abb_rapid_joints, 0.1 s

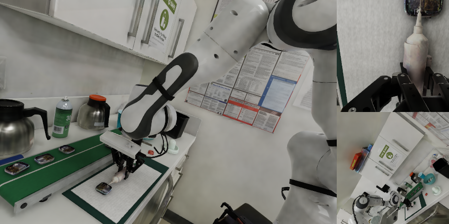R joints 49 26 -23 -130 18 153 74, 485 213 21, 0 -2 -100, 89 46 -1, 27. Camera 35 532 432, 69 -69 -23, -63 -72 29
MoveAbsJ [48.6,26.0,-22.8,-130.2,17.6,153.1,73.6], vmax, fine, tool0;
g_MoveTo 26.9;

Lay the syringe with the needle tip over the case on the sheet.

MoveAbsJ [47.1,27.5,-21.2,-128.8,19.6,153.4,72.3], vmax, fine, tool0;
g_MoveTo 0.0;
